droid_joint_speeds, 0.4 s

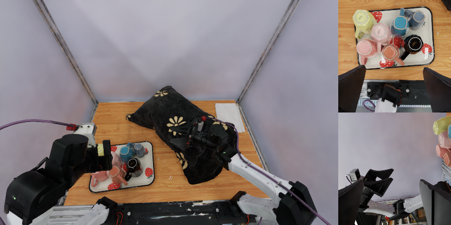R joints 32 71 46 22 -29 96, 267 -3 307, 47 88 -5, -16 3 -99, 81. L joints -25 55 99 -89 -19 -18, 153 283 355, 73 1 -68, 1 -100 -1, 85. Camera -66 33 891, 62 -3 -79, -4 -100 1

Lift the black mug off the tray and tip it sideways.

[0.01, 0.00, -0.01, 0.03, 0.01, 0.00, 0.05, 0.00, 0.00, 0.00, 0.00, 0.00, 0.00, 0.00]
